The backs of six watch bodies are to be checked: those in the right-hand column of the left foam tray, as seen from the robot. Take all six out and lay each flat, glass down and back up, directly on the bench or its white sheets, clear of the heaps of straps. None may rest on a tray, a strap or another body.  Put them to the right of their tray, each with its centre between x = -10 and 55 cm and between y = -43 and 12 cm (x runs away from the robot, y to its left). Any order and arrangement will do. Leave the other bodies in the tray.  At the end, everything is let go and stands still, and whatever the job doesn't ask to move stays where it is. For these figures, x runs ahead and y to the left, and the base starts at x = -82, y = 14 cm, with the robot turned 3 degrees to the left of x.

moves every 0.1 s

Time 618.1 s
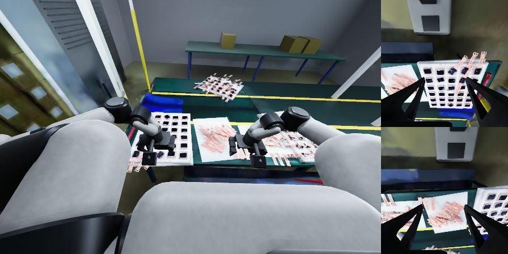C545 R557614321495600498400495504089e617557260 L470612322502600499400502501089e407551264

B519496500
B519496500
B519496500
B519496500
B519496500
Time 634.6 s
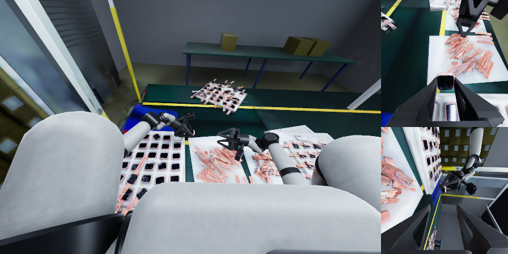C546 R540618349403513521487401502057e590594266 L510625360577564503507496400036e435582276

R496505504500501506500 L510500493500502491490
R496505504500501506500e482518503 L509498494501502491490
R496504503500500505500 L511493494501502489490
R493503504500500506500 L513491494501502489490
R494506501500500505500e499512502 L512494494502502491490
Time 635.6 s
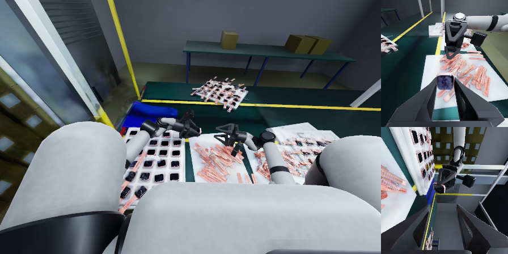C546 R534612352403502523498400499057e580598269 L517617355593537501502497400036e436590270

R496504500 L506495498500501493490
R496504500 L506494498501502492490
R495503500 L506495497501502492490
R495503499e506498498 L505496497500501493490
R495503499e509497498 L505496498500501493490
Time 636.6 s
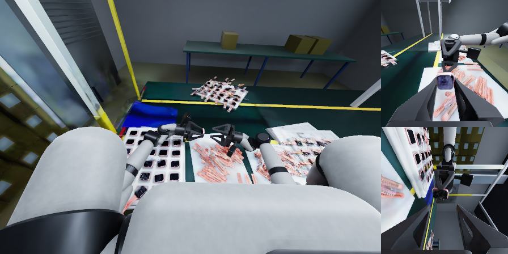C546 R530613352403500523500400500057e581598269 L521615353599512499499499400036e443597267

R498504499 L504496499500501493490
R499502501 L503495499501501492490
R496502501 L504494499501501490490
R497501501 L503497499500501494490
R498501501 L502498499
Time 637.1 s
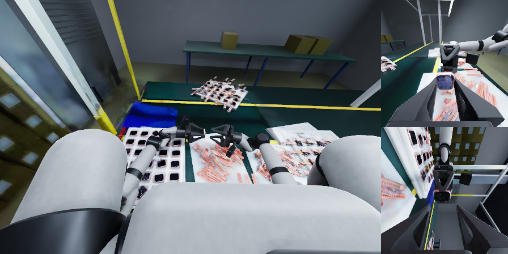C546 R529614352403501523499400501057e582597268 L523615352600501499499499400036e447599266

L501496500
L501496501
L500495501
L500496501
L500497501
hold
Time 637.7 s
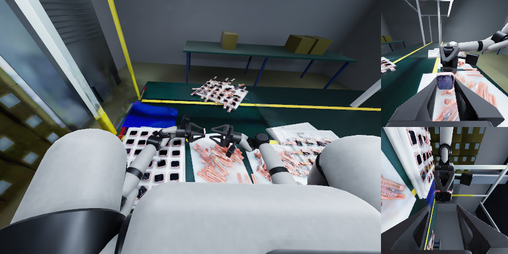C546 R529614352403501523499400501057e582597268 L523614352600501498498499400036e447599267

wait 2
R494502500
R488502501
R489501501
R490500501
R488501501
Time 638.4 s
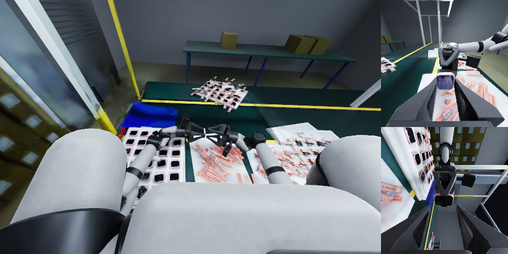C546 R524614353403501523499400501057e580598269 L523614352600501498498499400036e447599267

R485501500
R488499500
R492499500
R495501499
R497501499
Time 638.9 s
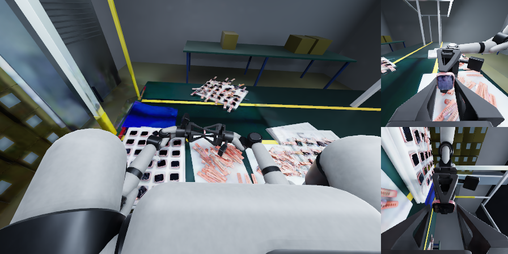C546 R520614353403502523499400500057e578599269 L523614352600501498498499400036e447599267

hold
hold
R500501499500500501476
R500501499500500501476
R500501499500500501487
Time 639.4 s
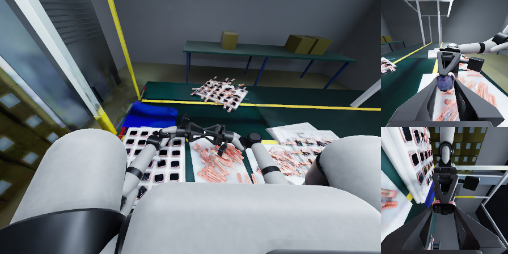C546 R520614353403501523499400500043e578599269 L523614352600501498498499400036e447599267

R500500499500500501491
R500501499500500501491
R500501499500500501491
L500502500500500500515
L500501500500500500515
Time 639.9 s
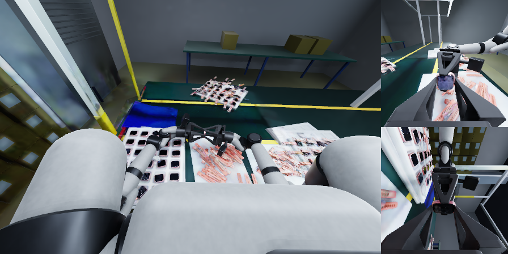C546 R520614353403500523500400500043e578599269 L523614352600501498498499400043e447599267

L500501500500500500512
L499501500
R504500501 L495501500
R508500500 L491501500
R513502503500500495490 L489502500500500504500
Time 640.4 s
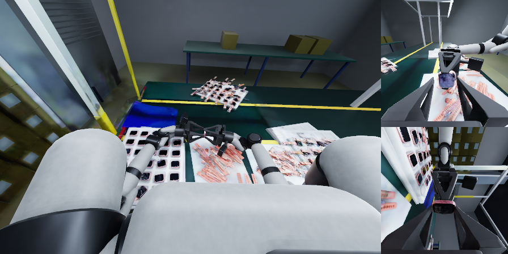C546 R520614353403500523500400501043e579599269 L521613352600501498498499400049e446598267

R517503505499500491490 L488504499500500508500
R515502506500501492490 L491502500500500507500
R513502506500501491490 L492502501500499509500
R514503506500500488490e520488504 L492504500500499511500
R518503507500500486490e524484505 L491503500500499513500
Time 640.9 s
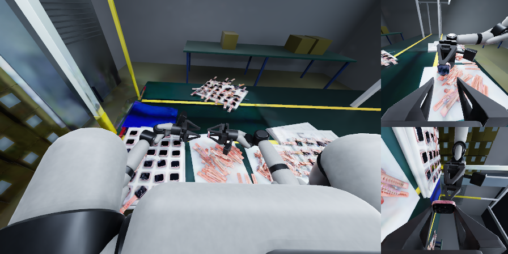C546 R527615355404515522485401502043e584595270 L516613352599515498498498400049e440595266

R514500507501500490490 L494503501500499510500
R512501506501500491490 L494503501500499509500
R512504506500500490490 L494505499499499509500
R515505506500500489490 L493504499500499510500
R517502508500501489490e519481507 L493503500500499511500
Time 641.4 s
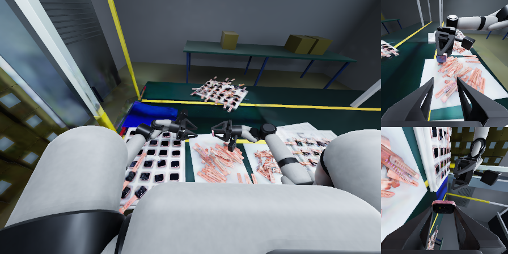C546 R532616357407530522469405501043e590590273 L513614353595531500501497400049e435591267

R512502505500501493490e517483505 L495503500500500507500
R514504506500500493490 L495503500500500506500
R515504507500500492490 L494505499500499508500
R517505508500501490490 L494504499500499510500
R518507507500500490490 L494502500500499509500
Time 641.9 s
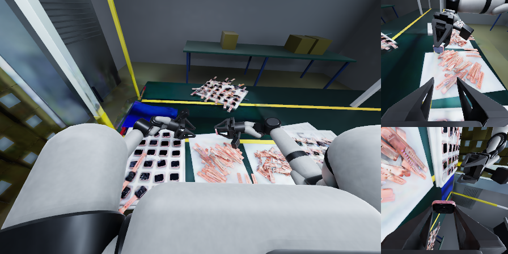C546 R538617360412542523457410501043e595583275 L510615353590543500502497400049e431588268

R516506506499500491490e510484507 L494503501500499508500
R515506507499500491490e511482508 L494504500500499508500
R517504509500501492490 L494504500500500509500
R520504510501502491490 L494503500500500509500
R518505509500501491490 L493503501500499508500
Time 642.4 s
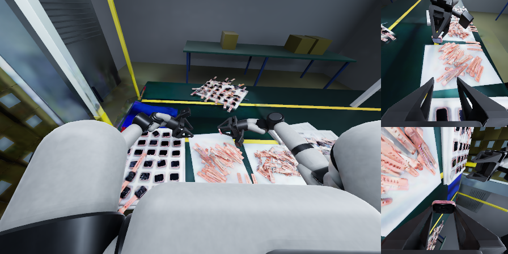C546 R543618362417551522447415501043e598578278 L507615353584553501503496400049e428584270

R518507508500501491490 L494503500500499508500
R514505507500501493490 L495504500500500506500
R513506505499500493490e505487506 L496502500500500506500
R516508506499500492490e505484508 L494503500500499507500
R519505509500501491490 L494503499500500508500
